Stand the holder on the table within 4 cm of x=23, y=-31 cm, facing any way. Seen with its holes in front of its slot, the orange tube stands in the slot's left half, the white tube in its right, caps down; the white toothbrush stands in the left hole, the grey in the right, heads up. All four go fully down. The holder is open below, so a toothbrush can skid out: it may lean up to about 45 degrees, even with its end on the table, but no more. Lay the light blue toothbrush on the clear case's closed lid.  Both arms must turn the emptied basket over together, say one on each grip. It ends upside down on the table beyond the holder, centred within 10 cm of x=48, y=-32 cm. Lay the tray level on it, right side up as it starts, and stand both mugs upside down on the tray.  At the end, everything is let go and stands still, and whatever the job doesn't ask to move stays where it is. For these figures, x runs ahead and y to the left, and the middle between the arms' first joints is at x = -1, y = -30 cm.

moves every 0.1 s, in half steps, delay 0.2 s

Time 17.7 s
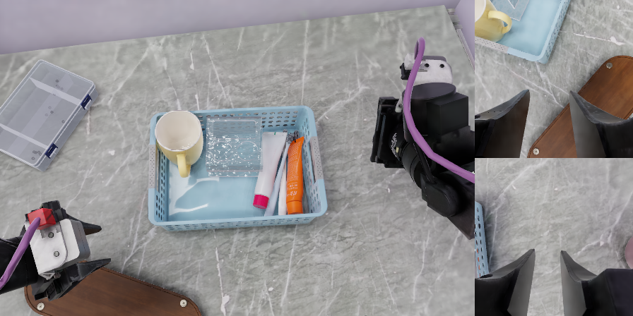C567 R561653326504568573600498497028 L454640279577551539540509409044

R385478498500458504500 L471456511509486457500
R386476496500456504500 L468454512507486457500
R390476497500458504500 L467454510507486457500
R388476495500456504500 L481464506506492464500
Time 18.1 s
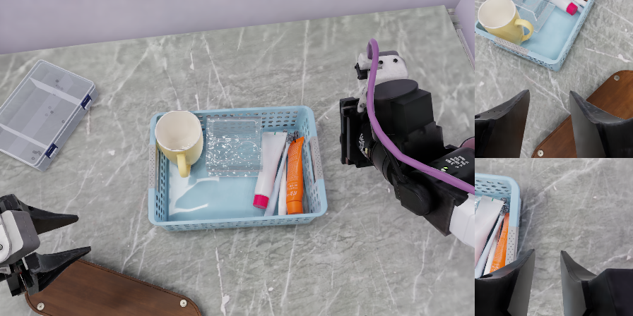C567 R546652326491568572599497515028 L447635282579537548550506413044

R388476493498456504500 L496478500503498474500
R388478491498456504500 L506488497500502482500
R386478490497456506500 L507490495500502486500
R387478486498456504500 L505494495499502488500
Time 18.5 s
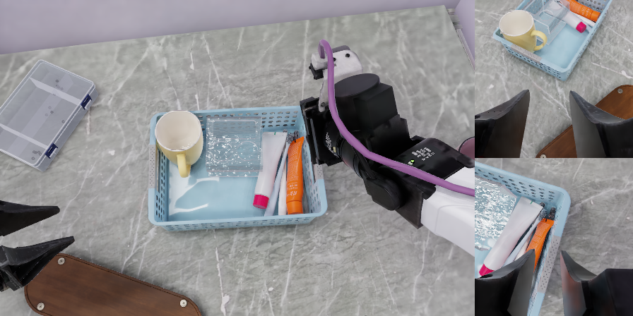C567 R531651327478568570594497533028 L444631283580527554555503417044

R389480487498456504500 L505496493499502488500
R387478484498454504500 L503496492501502490500
R387478482496454503500 L500498496501500494500
R392478481496454503500 L498496498
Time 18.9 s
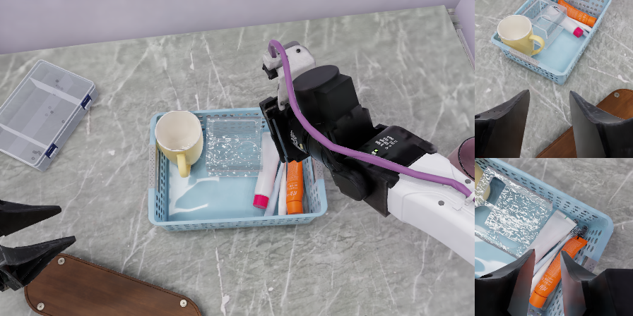C567 R516650328465568564587498550028 L444631283581524553555500416044

R390478479496454503500
R390480477496454502500
R392482475496454502500
R390482473496454502500
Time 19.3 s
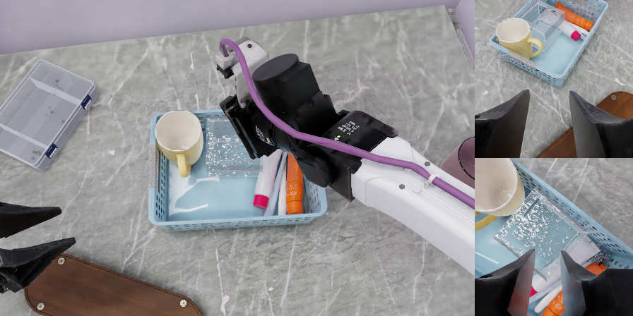C567 R499648329453568556575497566028 L444630283582521553555499416044

R395482471494454501500
R401482472494456501500
R425484471494464501500
R437488468494468501500
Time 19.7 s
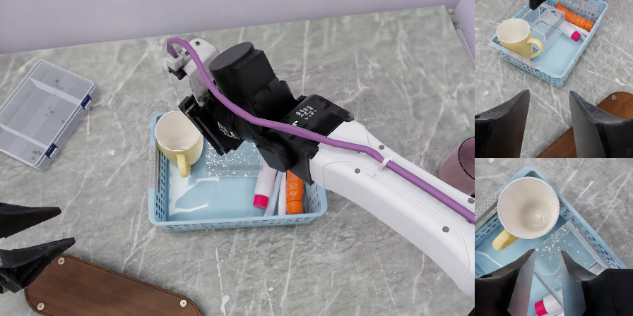C567 R486647329444568548563497577028 L444630283582521553555500416044

R448488467492470501500
R445482471494472501500
R447484469494474503500
R456486466494476501500
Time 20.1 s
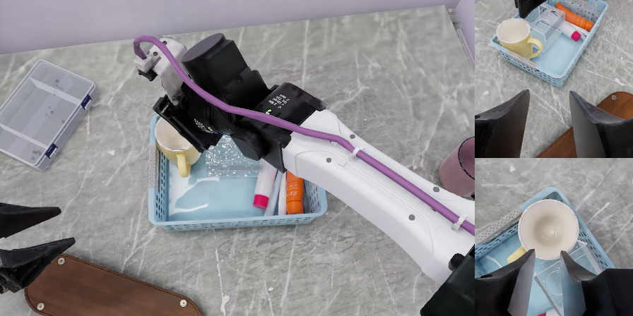C567 R478647329440568542554496584028 L444630283582521553555500416044

R462488465492478501500
R465486470494480501500
R467486472494482503500
R467488470494482503500
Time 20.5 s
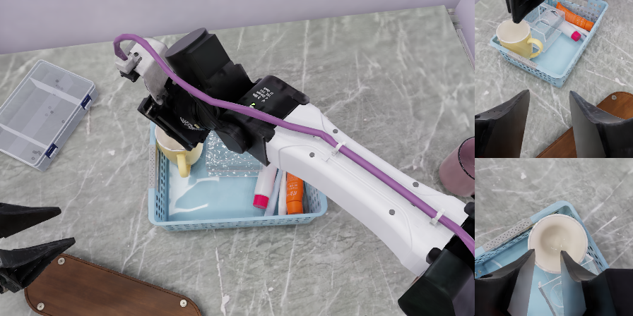C567 R472647329437568537548496588028 L444630283582521553555500416044

R467486470494482503500
R471486470494484503500
R478486469494486503500
R484486470494488503500
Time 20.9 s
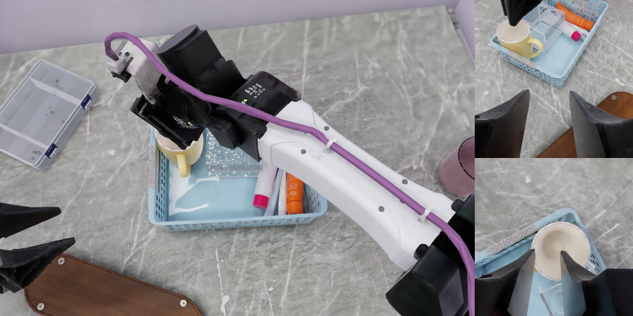C567 R470647329436568535544496590028 L444630283582521553555500416044

R483484472494490503500
R483484472494490503500
R483484474494490503500
R485486476496492503500
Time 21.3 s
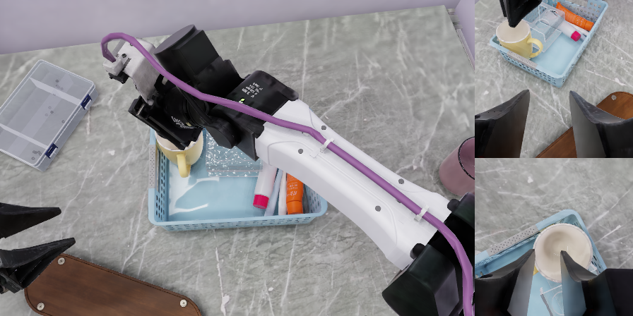C567 R469647328436569533543497590028 L444630283582521553555499416044

R490494483496494502500
R497502490
hold
R502500502
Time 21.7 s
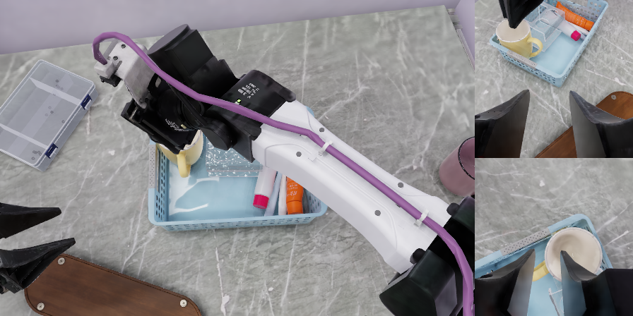C567 R467645325433569529539499592028 L444630283582522553555499416044

R502498504
R501498506
R501498506
R502498504
R502500504
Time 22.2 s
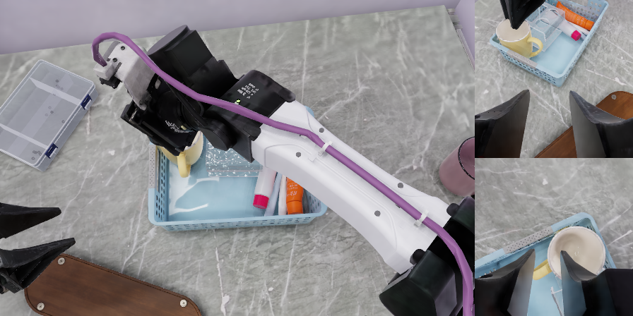C567 R467645324433569528539500592028 L444630283582522553555499416044

R503502504
R502502504
R502502504
R502500504
R502500504
hold
R502498502
R502498502
